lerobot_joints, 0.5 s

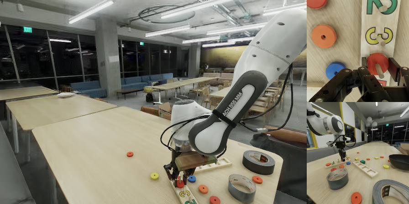R joints -6 11 20 -139 -10 151 50, 482 126 26, 1 0 -100, 48 88 0, 36. Camera 195 557 500, 69 -68 -25, -71 -71 -2
{"j1.pos": -6.1, "j2.pos": 11.1, "j3.pos": 19.9, "j4.pos": -138.8, "j5.pos": -9.9, "j6.pos": 150.7, "j7.pos": 50.3, "grip.pos": 42}

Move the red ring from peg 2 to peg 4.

{"j1.pos": -6.0, "j2.pos": 11.1, "j3.pos": 19.8, "j4.pos": -138.8, "j5.pos": -10.0, "j6.pos": 150.7, "j7.pos": 50.4, "grip.pos": 62}
